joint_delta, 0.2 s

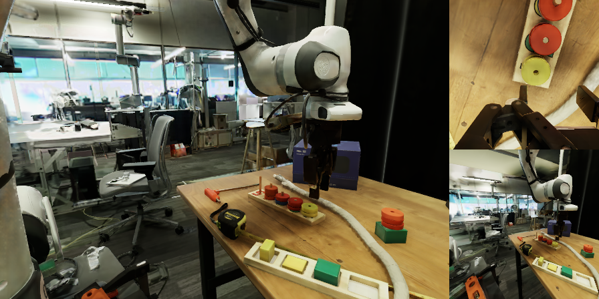R joints 5 20 -8 -122 5 141 74, 573 -31 69, -1 2 -100, 99 16 -1, 54. Camera 64 -303 290, 63 75 -21, 76 -65 -3

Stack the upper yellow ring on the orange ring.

R520487496462484528535501
